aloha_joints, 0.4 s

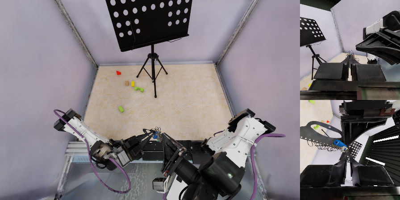R joints 131 78 85 -59 79 -65, -19 -15 405, 66 74 -16, -23 40 89, 9. L joints -125 53 30 70 -54 53, 0 31 390, 44 -79 43, -81 -55 -18, 2. Camera -111 19 860, 48 3 -87, 0 -100 -4
[-2.181, 0.926, 0.519, 1.217, -0.937, 0.919, 0.02, 2.289, 1.355, 1.482, -1.032, 1.384, -1.140, 0.11]

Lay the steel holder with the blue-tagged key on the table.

[-2.181, 0.926, 0.519, 1.217, -0.937, 0.919, 0.00, 2.333, 1.319, 1.459, -0.995, 1.365, -1.160, 0.10]
